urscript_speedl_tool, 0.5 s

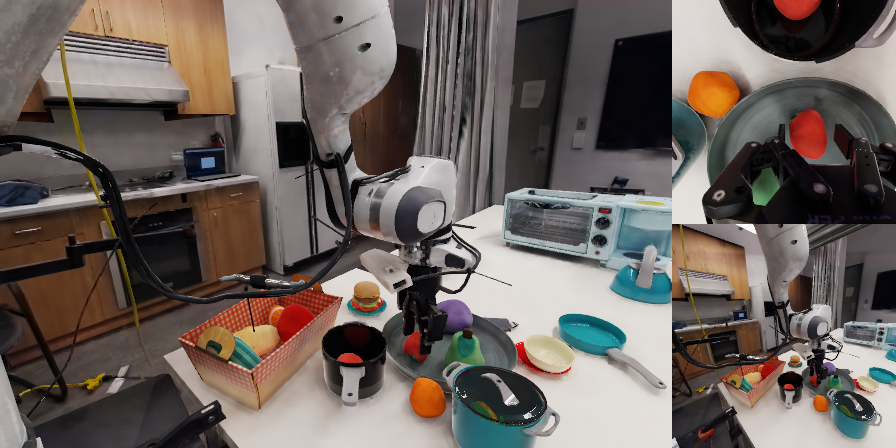R 142 389 557, -3 100 0, -27 -1 96, 60. Camera 433, -1 26 96, 100 3 0

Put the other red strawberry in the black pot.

speedl(in_tool([0.000, 0.000, 0.001, -0.01, -0.01, 0.00]), a=5)
rq_move(82)
